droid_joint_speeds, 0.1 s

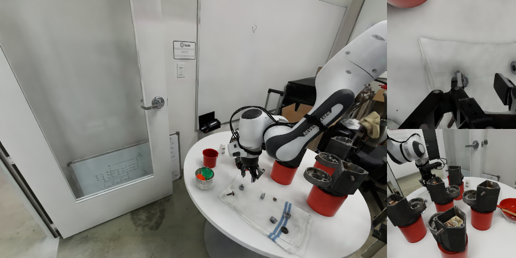R joints 9 64 11 -86 -34 141 -54, 613 185 77, -3 -21 -98, -99 -9 5, 40. Camera 333 716 607, 71 -53 -46, -59 -81 2

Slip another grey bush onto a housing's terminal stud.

[-0.14, 0.09, 0.12, 0.04, 0.03, 0.12, -0.17, 0.52]
